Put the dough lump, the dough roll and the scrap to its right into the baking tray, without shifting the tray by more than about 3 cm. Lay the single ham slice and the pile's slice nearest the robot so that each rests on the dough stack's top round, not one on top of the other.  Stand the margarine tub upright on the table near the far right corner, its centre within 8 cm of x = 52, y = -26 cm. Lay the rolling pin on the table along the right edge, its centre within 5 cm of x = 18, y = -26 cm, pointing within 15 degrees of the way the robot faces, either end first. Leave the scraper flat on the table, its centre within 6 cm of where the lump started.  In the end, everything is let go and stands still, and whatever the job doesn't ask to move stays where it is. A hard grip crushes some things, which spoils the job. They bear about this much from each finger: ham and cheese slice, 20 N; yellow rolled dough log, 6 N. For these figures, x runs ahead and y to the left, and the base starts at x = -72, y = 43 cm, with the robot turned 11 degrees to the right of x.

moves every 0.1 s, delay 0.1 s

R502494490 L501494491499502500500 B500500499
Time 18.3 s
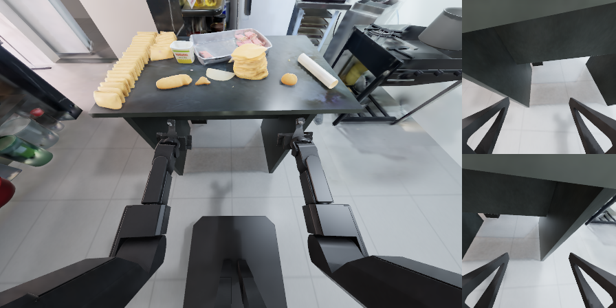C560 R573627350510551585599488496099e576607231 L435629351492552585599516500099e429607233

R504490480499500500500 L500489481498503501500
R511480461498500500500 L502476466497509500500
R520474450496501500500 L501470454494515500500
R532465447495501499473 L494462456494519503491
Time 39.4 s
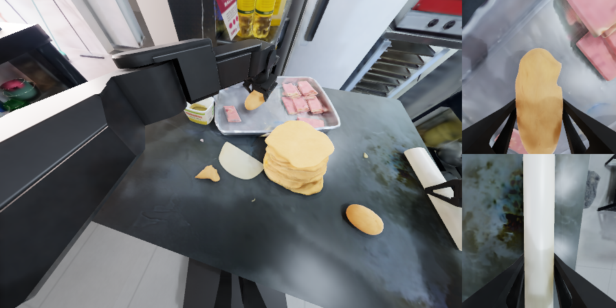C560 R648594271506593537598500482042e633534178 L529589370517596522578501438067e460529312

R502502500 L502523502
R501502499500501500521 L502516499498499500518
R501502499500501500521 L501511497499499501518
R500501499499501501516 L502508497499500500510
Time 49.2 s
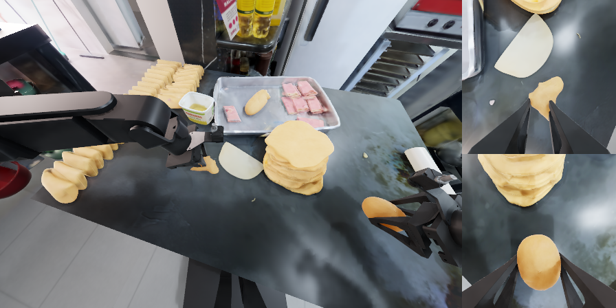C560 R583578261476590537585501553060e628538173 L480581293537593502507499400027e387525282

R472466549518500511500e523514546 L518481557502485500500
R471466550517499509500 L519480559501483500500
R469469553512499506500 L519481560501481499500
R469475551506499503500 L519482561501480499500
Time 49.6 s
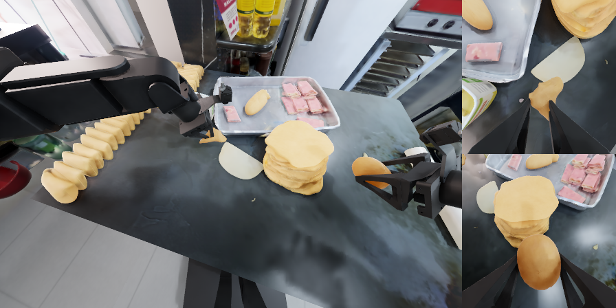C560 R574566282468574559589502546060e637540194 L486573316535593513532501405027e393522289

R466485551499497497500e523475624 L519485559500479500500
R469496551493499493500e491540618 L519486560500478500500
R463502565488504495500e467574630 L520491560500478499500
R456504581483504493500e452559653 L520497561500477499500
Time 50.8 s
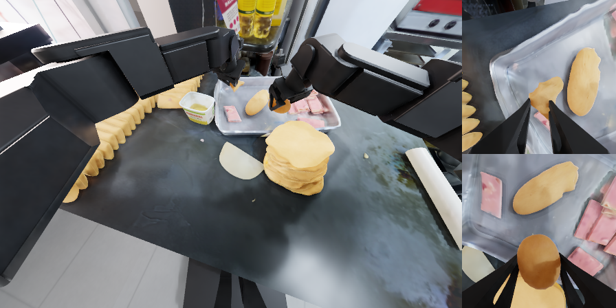C560 R539577342489597522591501542060e611534292 L501580379517592536590500457027e435526311

R505539512497504498500e491501506 L503537513498495501500
R502532507498502498500e492495507 L502535505498497501500
R503519505499501497500 L503530499498499502500
R502509509 L505525498
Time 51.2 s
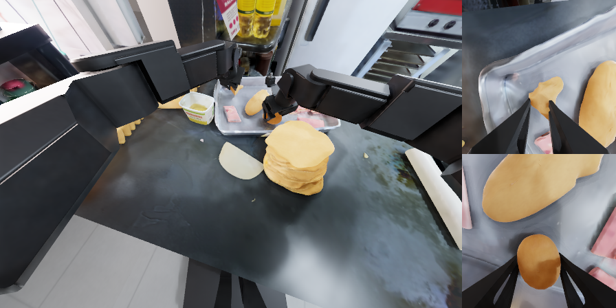C560 R539593344491598518592501539060e607537294 L501590385515592536593500463027e443530312

R502505506500501499521 L508518496498501501532
R503503504499501499521e498493503 L507514494498501501532
R503501504500501499512e499493503 L505512495499500501519
R505500503 L506511494
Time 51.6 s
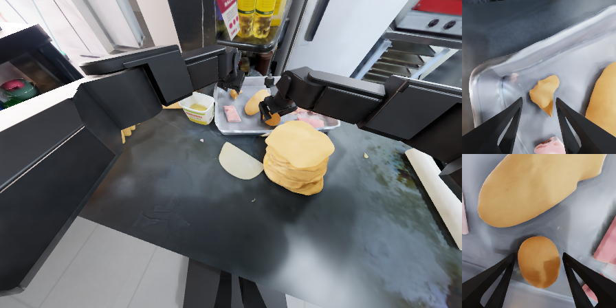C560 R539595345490598518592502539079e606537295 L501592386514592536593500463056e444531312

R504496505 L507512494
R504496505 L506512494
R503498504 L507509494
R502500502 L504503498
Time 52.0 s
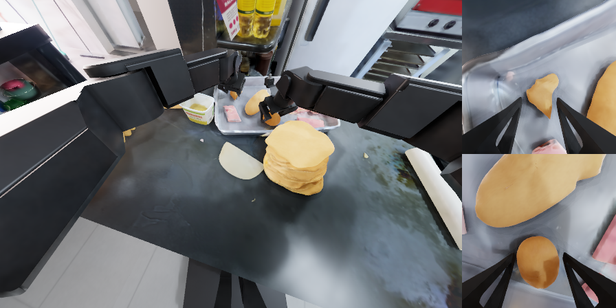C560 R539595346491598519592501539079e606536295 L502595385514593535593500463057e445532312

hold
hold
hold
hold
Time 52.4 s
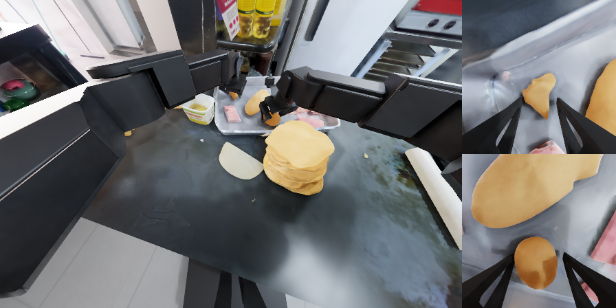C560 R540595346492598519592500538079e606536295 L503595384514593535593500462057e445532312

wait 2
R500494500 L499490500
R500489500 L499481499
R499482500 L494466492501502499500
R498478499e502478503 L489451488502503499500
R494473498e501473504 L473446476503504499500
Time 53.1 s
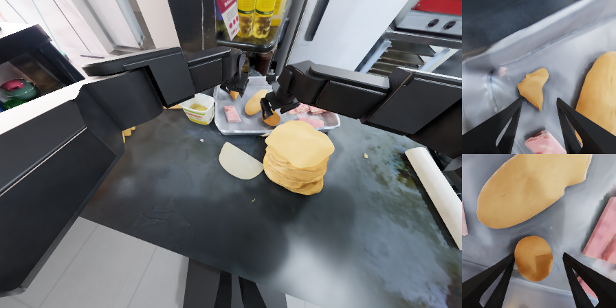C560 R540591347492598518593500537079e606533296 L504590380514593533592501461057e442531311

R493470499502497500500 L465449464504504498500
R482477495502495501500 L463456453504507497500e430489478
R474483493502493501500 L466459449504509497500e434489474
R461484492503489501495e481484513 L466466447504510497500
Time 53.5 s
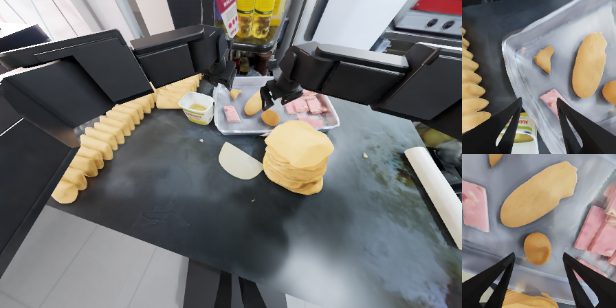C560 R537581347492598521592499539079e605525298 L490575367516592535590501457057e420525306

R455484493505488502495e477482515 L462473444504510498500
R456485493506486501494 L459477443504509497500
R456489491505486502494 L459481441504510497500
R456492491505485502494 L460487440503510497500
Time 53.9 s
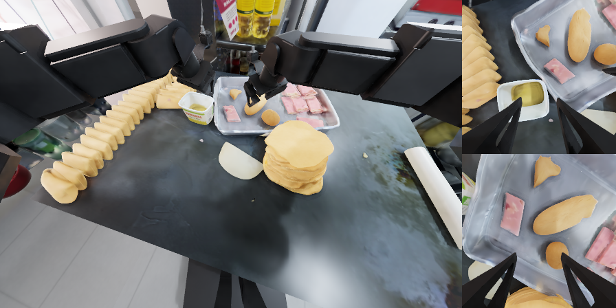C560 R521575346486596525585498553071e596520303 L475565347523590538584501446057e397522292

R455490493506484503494 L459491438502509497500
R455490494506485503494 L458491438502509498500
R457491495506486504494 L457491439502509498500
R456491497506486504494 L458492440502508498500
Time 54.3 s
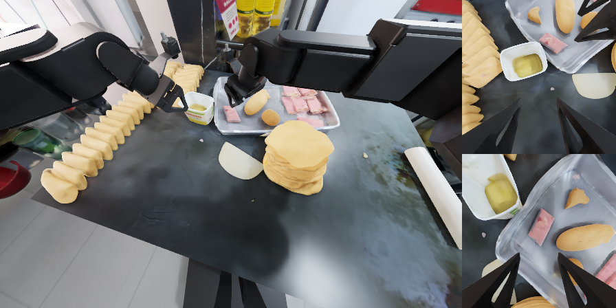C560 R500572343475592529569497572060e586520308 L458562322533587537574501433057e375518264

R458492499506486504494 L456493440502507498500
R458493499506487505494 L456494441502506498500
R459494499505488505494 L455495441502505498500
R459496498504489504494 L456496441501505499500
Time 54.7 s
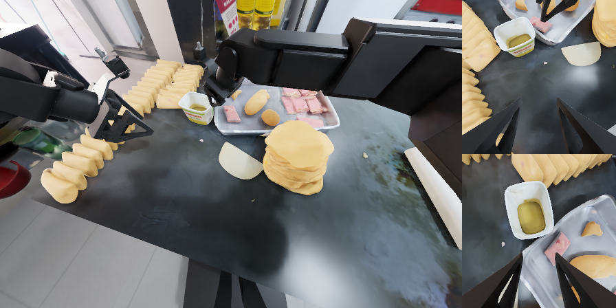C560 R485570342464589530555494583052e577520310 L444560302540584537566501425057e365511235

R459497499504490504494 L455498442500504499500
R464498499503492503494 L457500445499502499500
R471500500502494503495 L455501449499500501500
R480500501501496502500e486510501 L464500464500499500500e523467451
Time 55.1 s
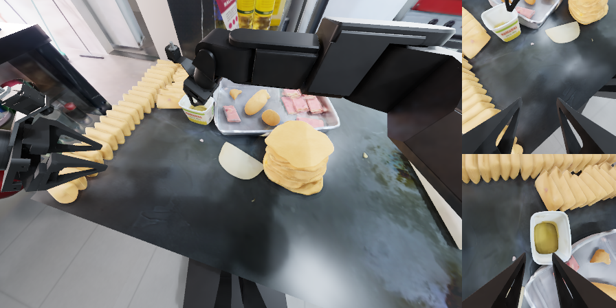C560 R469568340456585528543492590042e567521312 L429559279547582533556501417057e368497202

R487501501500498501500e490510501 L472500476500497500500e519475468
R491501500 L483501487498498502500
R497505499 L492497497500497501500
R499504499 L497497500
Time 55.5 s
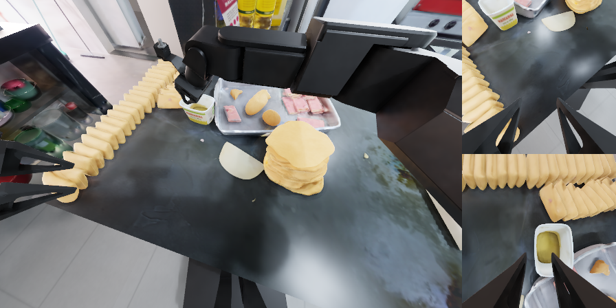C560 R465567341454584529540490591041e563521313 L421560271548582533556500417057e373490191

R499503498 L498497499
R499503497 L497497499
R499503498 L498497499
R499502498 L497497499
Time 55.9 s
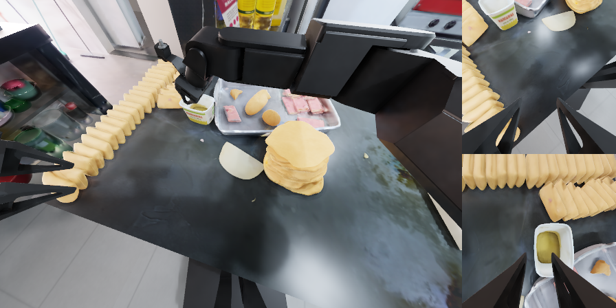C560 R465568341454584528540491591041e563522313 L421560271547582533556500417057e374490191

L499498499
hold
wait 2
R497512500
R494523502500499500500
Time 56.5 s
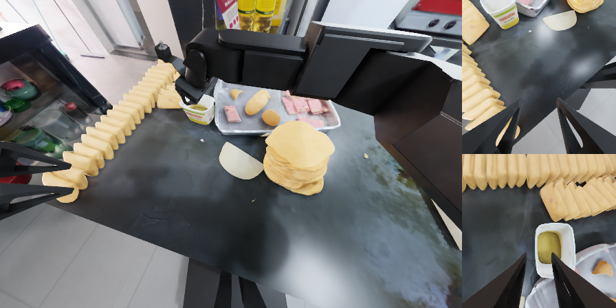C560 R464568341453584528540492591041e563523313 L420559271547582533557501418057e374489190

R494534501
R496537503499499498500
R500530503
R502524504
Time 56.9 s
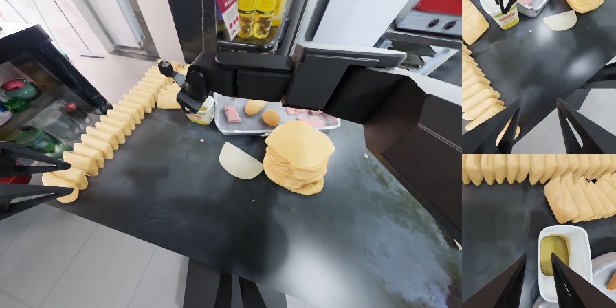C560 R461579341452583527538492592041e560529312 L420559271547582533557500418057e374489190

R502513502500501499460e500509499
R502507500500501499460e500506499
R500503499499500500476
hold
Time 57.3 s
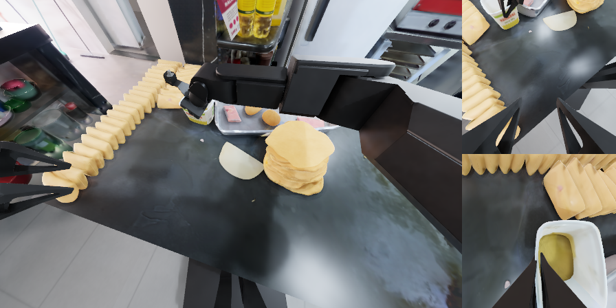C560 R462584342453584527538492592004e560532312 L420559271547582533557501418057e374489190

hold
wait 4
R498494502
R495488502
R493480502
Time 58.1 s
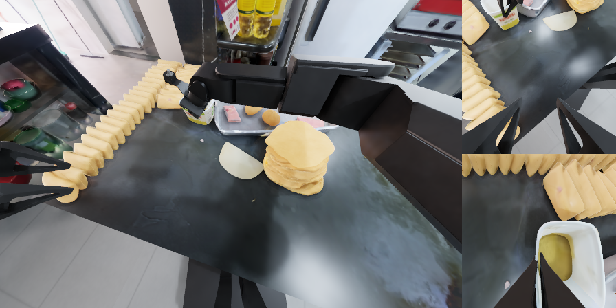C560 R461584342453584527539492592003e559531312 L420559271547582533557501418057e374489190

R491469503
R492463504
R495464503
R498478500
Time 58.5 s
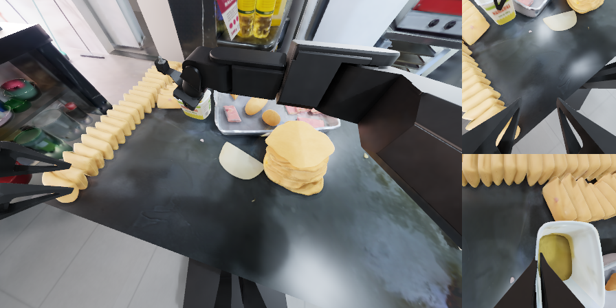C560 R460574343454585526539492592003e558527313 L420559271547582533557501418057e374489190

R498488499
R498493497
R498493498
R498493497
R498493497
R498493497
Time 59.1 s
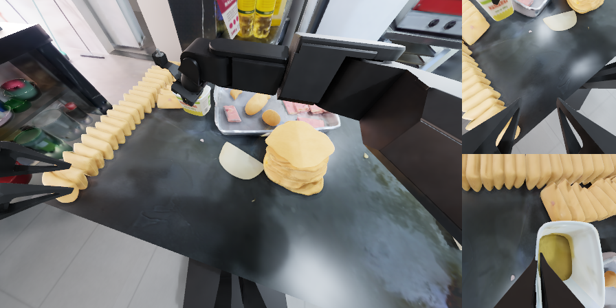C560 R460573344453584527539492592003e558526313 L420559271547582533557501418057e374489190

R499494499
R500497500
hold
hold
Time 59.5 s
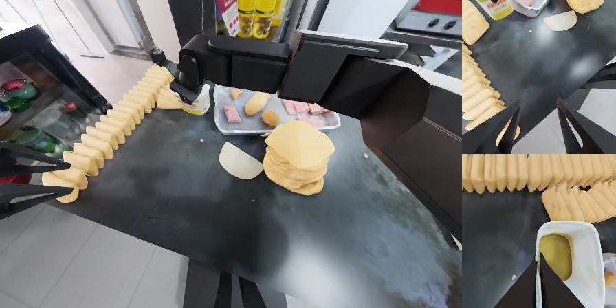C560 R459571343453584527538492592003e558525313 L420559271547582533557501418057e374489190

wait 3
R506491501
R512482501500502500498
R533479505501506500498
R553485508501509500498
R567493508500511500498
